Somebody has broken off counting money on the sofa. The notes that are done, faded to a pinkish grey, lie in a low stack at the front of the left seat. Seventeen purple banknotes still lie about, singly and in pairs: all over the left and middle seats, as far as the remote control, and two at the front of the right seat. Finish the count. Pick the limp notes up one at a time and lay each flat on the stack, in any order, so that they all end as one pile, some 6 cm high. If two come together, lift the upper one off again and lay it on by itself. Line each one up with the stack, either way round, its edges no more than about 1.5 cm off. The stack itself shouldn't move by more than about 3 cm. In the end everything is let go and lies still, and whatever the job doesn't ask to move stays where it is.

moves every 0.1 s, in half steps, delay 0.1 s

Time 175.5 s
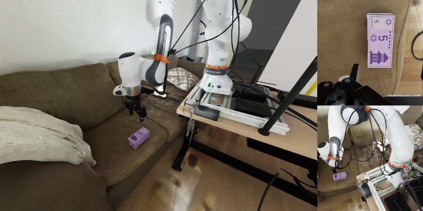C534 R464607373500600499575499434088e525452408

hold
hold
hold
hold
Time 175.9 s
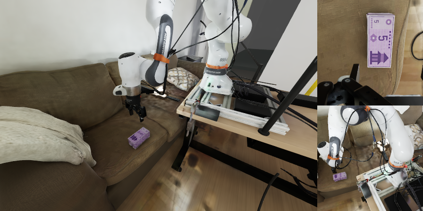C534 R464607373500600499576499435088e525452408

hold
hold
hold
hold
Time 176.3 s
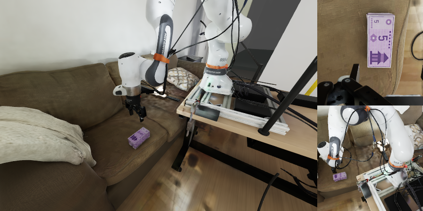C534 R464607373500600499576499435088e525452408

done
